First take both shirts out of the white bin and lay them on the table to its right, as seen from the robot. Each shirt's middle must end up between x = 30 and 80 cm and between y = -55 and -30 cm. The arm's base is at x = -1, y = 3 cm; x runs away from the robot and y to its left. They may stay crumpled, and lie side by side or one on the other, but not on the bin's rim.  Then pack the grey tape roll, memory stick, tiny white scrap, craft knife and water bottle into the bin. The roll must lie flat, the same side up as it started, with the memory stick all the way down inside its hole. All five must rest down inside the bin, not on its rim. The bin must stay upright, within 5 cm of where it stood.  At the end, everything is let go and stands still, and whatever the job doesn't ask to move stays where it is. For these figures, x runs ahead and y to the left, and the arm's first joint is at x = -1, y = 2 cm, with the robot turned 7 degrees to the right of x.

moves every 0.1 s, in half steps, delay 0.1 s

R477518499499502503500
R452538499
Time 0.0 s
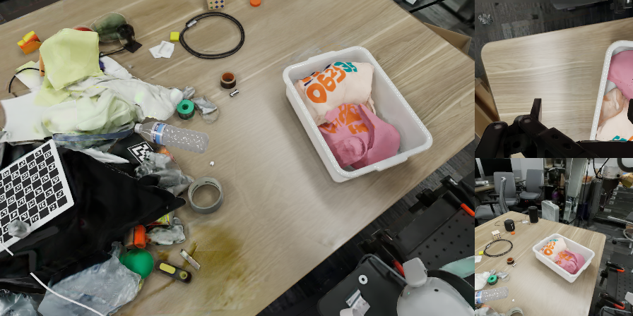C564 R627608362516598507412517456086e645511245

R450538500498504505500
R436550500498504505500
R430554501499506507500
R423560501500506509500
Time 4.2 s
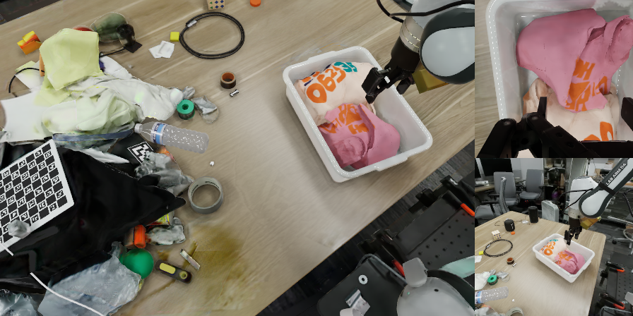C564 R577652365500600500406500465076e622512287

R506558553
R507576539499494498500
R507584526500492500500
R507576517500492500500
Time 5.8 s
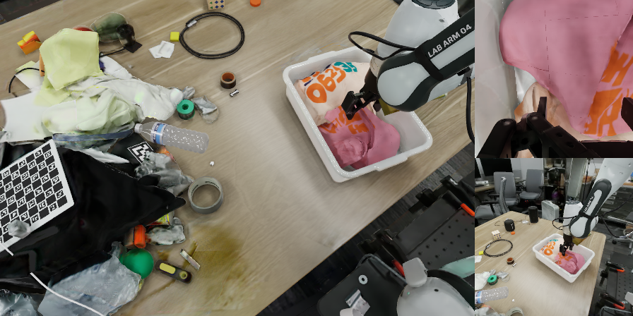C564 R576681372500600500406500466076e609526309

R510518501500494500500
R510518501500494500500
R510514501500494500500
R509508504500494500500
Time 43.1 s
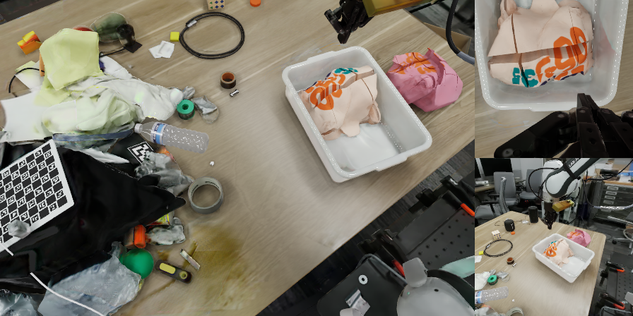C564 R554639394496600500408496460008e611520301

R498528508502454499540
R500530509502450499540
R501530511502446499540
R502528512504446498535
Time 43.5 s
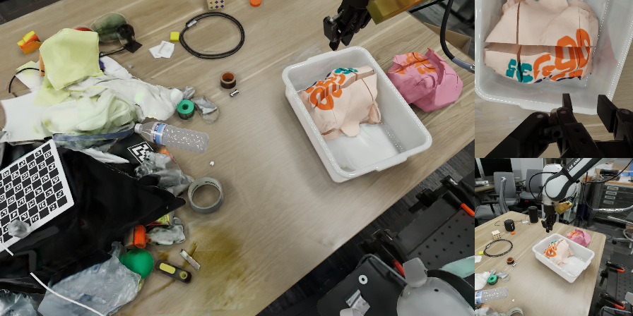C564 R554643393496600499419497441041e610521303

R500526513504444498525
R500526513504444498516
R500526513503442496506
R501526515503442496500
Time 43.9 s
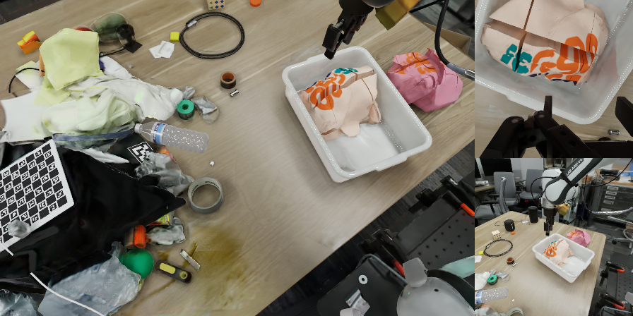C564 R554648393496600498442497419066e610523306

R502526517504444495500
R502526517505444497500
R502526517505444497500
R501526515504442498500
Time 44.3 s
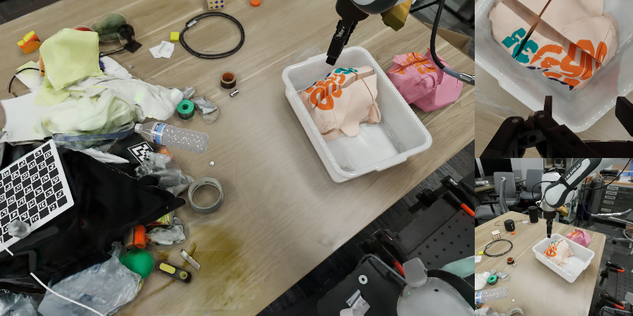C564 R554651394497600499463498407066e610525308

R501526515504442498500
R501526515504442498500
R502528517505444497500
R502528517504444495500
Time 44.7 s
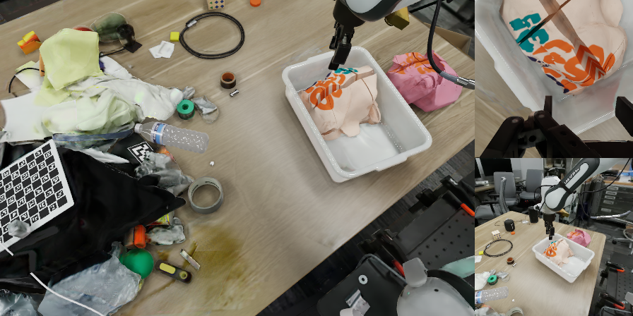C564 R554655394498600499492498400066e610527311

R501528515504442495500
R500528516504442498500
R500526516504446498500
R502522517504450498500
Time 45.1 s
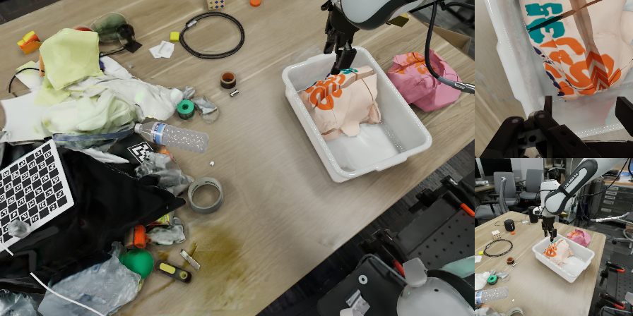C564 R554659394499600499520499402066e610529313

R501518515504458498500
R501518515504462498500
R501518515504462498500
R501518515504462498500
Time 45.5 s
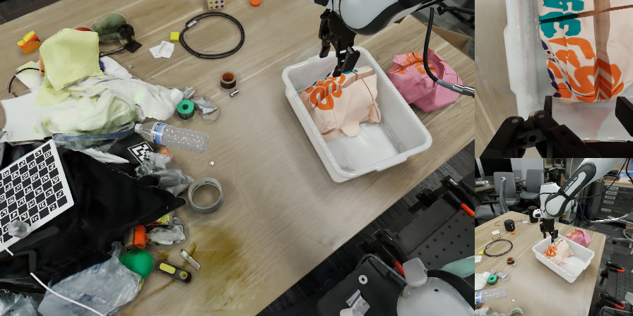C564 R554662395500600499539499408066e610530315

R500512513504472498500
R500506513504484498500
R500502513502492499500
R500500513
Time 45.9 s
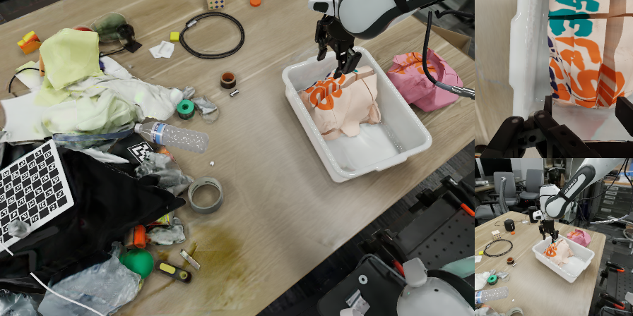C564 R554664395500600499549499413066e610531317

R502500512
R503500510
R502500508
R500500504
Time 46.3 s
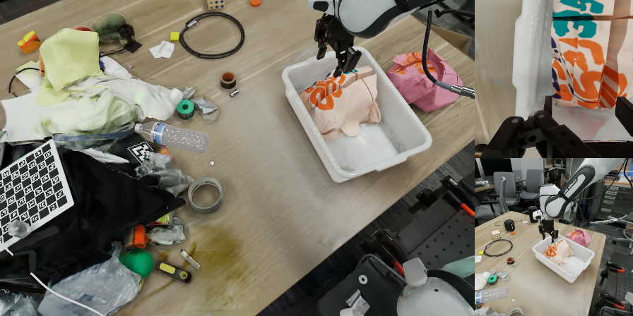C564 R554664396500600500550500413066e610532317

hold
hold
hold
hold
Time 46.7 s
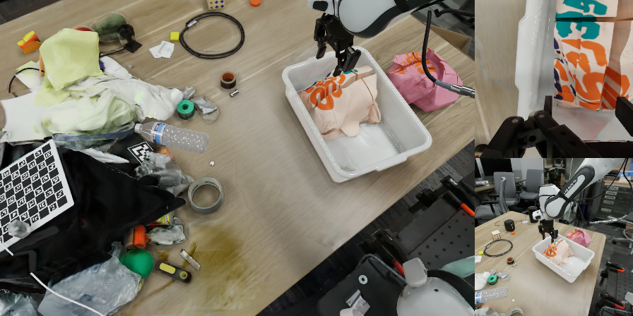C564 R554664397500600500550500414066e610532318

hold
R505518497500506500492
R509536495500512500492
R509542495500512500495
R505542497502510499500
R504532500503508501500
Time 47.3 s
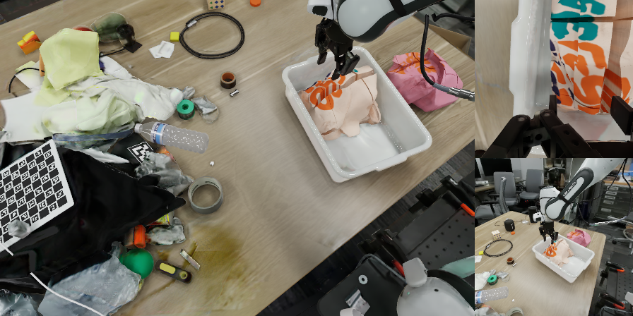C564 R554669396500600499548499412058e610534319

R503524501504508500500
R504516503504506500500
R504510500504506500500
R503508501504506500500
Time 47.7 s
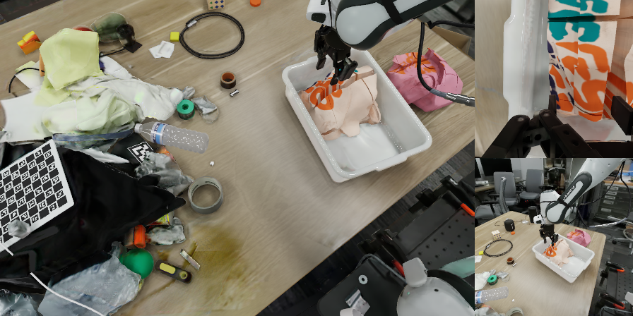C564 R554672395500600498548499412058e609535321

R503506501504506500500
R504506500504506500500
R504506500504506500500
R504506500504506498500
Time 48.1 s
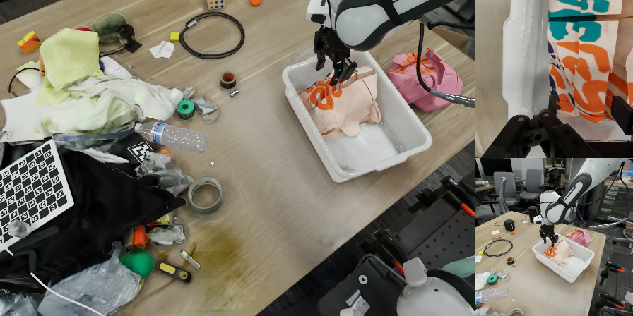C564 R554672395500600499548499412058e609535321

R504506500504506498500
R506506499504506498500
R504506500504506500500
R504506500504504500500
